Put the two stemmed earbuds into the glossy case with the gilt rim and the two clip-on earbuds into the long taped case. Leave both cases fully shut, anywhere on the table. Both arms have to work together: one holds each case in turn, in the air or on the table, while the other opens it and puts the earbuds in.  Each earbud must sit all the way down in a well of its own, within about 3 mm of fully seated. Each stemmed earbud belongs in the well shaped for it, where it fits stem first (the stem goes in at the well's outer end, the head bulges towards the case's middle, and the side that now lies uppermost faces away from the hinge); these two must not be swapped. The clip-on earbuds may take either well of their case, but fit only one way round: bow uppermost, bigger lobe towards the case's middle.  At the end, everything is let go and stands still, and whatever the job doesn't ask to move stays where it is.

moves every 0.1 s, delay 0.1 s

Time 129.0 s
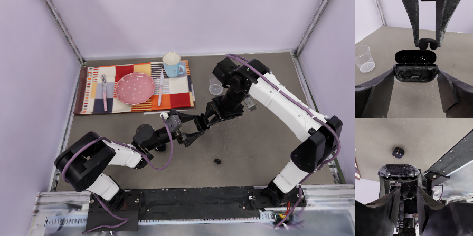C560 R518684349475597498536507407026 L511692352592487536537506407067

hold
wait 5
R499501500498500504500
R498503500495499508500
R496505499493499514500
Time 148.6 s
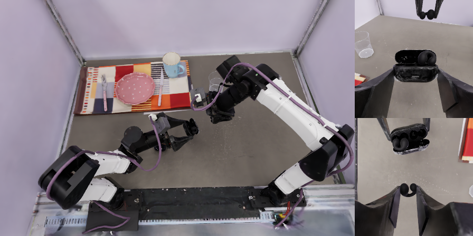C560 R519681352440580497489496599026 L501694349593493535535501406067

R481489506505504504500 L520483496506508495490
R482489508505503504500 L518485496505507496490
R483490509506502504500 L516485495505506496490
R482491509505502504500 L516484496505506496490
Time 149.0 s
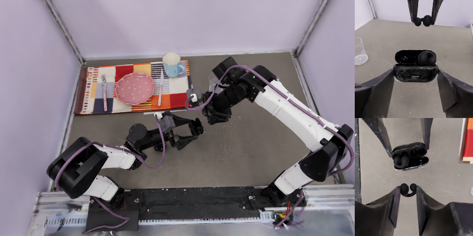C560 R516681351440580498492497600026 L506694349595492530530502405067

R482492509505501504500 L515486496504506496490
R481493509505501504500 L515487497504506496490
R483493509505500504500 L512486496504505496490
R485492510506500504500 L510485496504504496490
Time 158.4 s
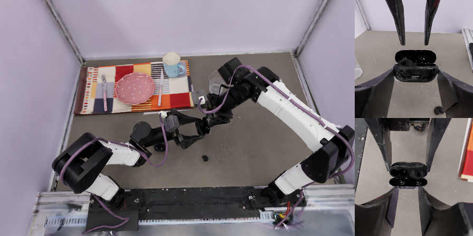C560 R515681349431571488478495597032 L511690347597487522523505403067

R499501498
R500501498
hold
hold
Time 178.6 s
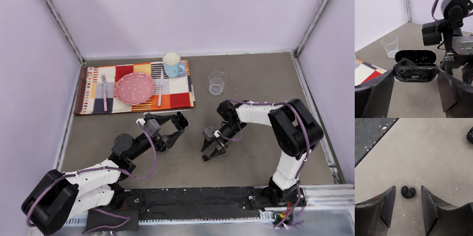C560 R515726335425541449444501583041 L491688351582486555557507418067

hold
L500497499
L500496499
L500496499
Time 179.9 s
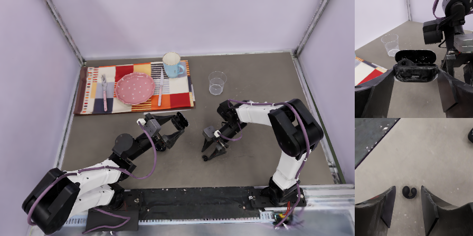C560 R515726335425541449444502583041 L491689352582487556557507418067

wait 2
R500502502
R500505502500502501500
R500510503
R500514503
R501514501
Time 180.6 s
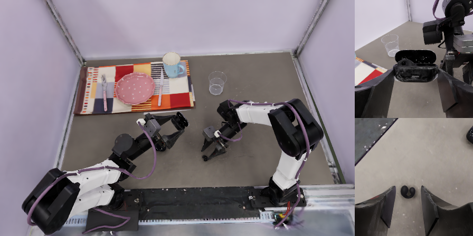C560 R515727336424541449444500583041 L491688351582487556557507418067

R501514499
R501512498
R500513498
R500511498
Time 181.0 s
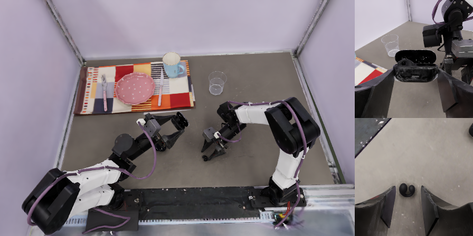C560 R515730336424541450445500583041 L491688351582487556557507418067

R500511499
R500510498
R501509498
R501507497
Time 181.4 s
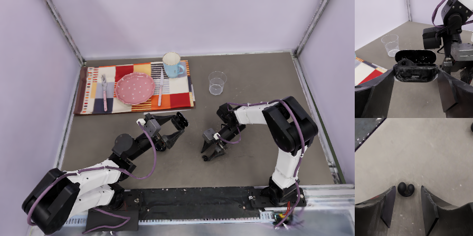C560 R515732336424541450445500583041 L491688351582487556557507418067

R501505498
R501503498
R501503497
R501503497
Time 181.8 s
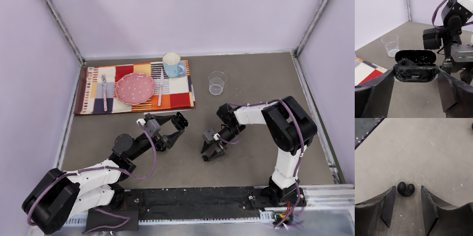C560 R515733336424541450445500583041 L491688351582487556557507418067

R501503498
R500502499
hold
hold
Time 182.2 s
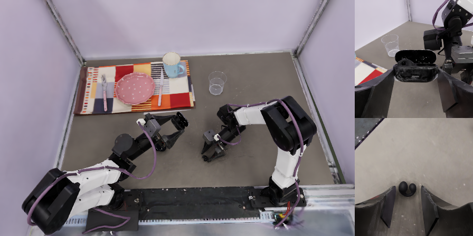C560 R515734336424541450445500584041 L491688351582487556557507418067

hold
hold
R500500499500500499479
R500500499500500500479
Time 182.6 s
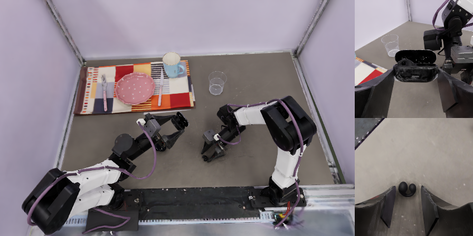C560 R515734336424540450445501584038 L491688351582487556557507418067

R500500500501500500485
R500499501501500500495
R500499500501500500495
R501499500501500499495
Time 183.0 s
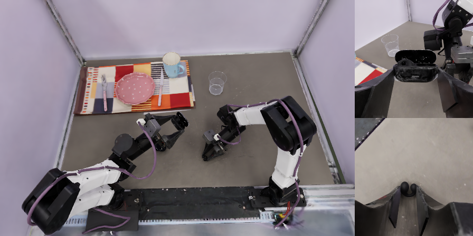C560 R515734336423540450446501584026 L491688351582487556557507418067

R501499501501500499505
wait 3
R501492501
R501485501
R502474502498503496500
R502466504495505493500
R503467508490509489500
R504473509487512485500
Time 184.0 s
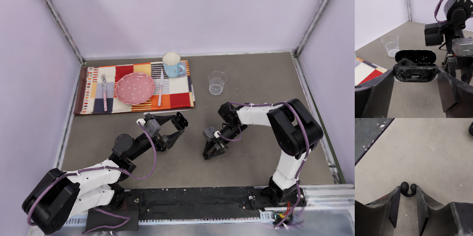C560 R515727336423541451448504585026 L491688351582487556557507418067

R507482507483514482500
R508486506481515480500
R508486509482516480500
R508485510483517480500
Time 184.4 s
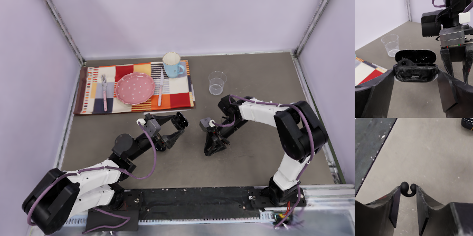C560 R516722338423544454461524589026 L491688351582487556557507418067

R508485510483518480500
R509485510483518481500
R508485511483519481500
R508485511484519482500
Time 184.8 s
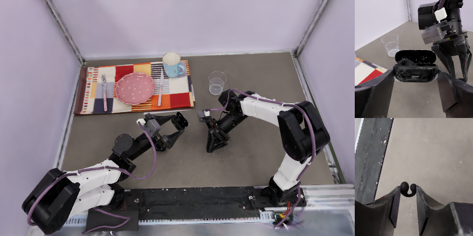C560 R518718340424550458481544588026 L491688351582487556557507418067

R508485511484519482500
R508485511484519482500
R508484512485520483500
R509485511485520483500
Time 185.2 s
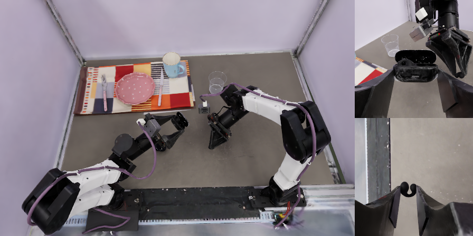C560 R519715342425555462501558581026 L491688351582487556557507418067

R509486510485520483500
R509485511485520484500
R509484511486521484500
R509484511486521485500
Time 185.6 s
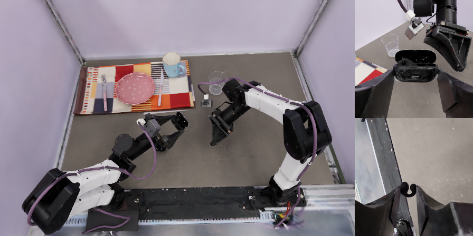C560 R522712344428560467528570566026 L491688351582487556557507418067

R510485511486522485500
R509484511486522485500
R510484511487522485500
R509484511487522485500
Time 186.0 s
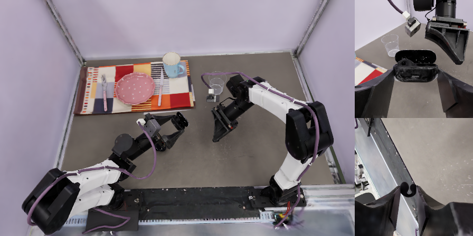C560 R525708346430565471550574546026 L491688351582487556557507418067

R510484510488522486500
R510484510488522486500
R510484510488523486500 L504500500500501501490
R509484510488523487500 L507501500500502501490
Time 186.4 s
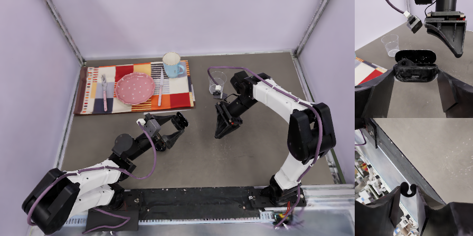C560 R527705348433570476566572523026 L491688351582487556557507418067

R508484510487523487500 L513502500500504500490
R507484510487523487500 L518501500500506500490
R505484510487523486500 L522495499502507499490
R504484508487523486500 L525486497505508496490
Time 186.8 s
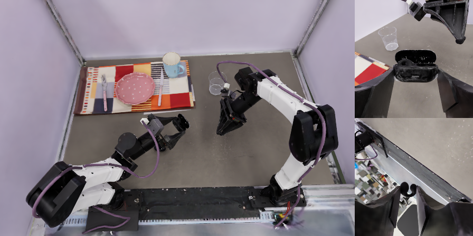C560 R529701349436574479576565497026 L492694352583493556556505417067

R502484507488524486500 L527479497506509495490
R502484507488524486500 L527479498506509494490
R501483508488524486500 L526478498506509494490
R500483509488524486500 L527479498506510494490
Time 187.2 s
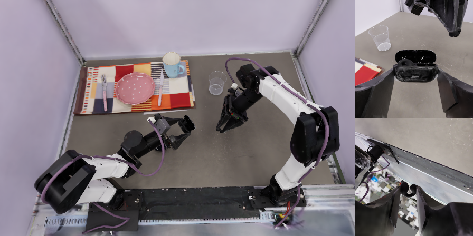C560 R529697350440578482579554472026 L497696352586494551551505414067

R500484508488525486500 L527480497506510495490
R500484506488525486500 L527481497505510495490
R499484505489525487500 L527482496505510495490
R498483505490525487500 L527483496505510495490
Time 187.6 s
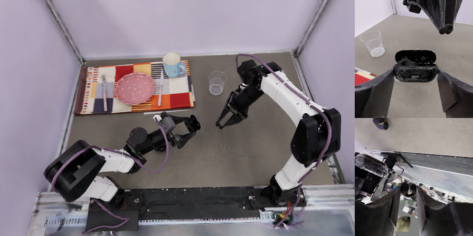C560 R529693352445582484575540447026 L503696353589493545546505411067

R498483504490525487500 L524484496504509495490
R498483504490526487500 L522483495504508495490
R498483504490526488500 L516482495504506495490
R498483504491526488500 L513482496504505495490
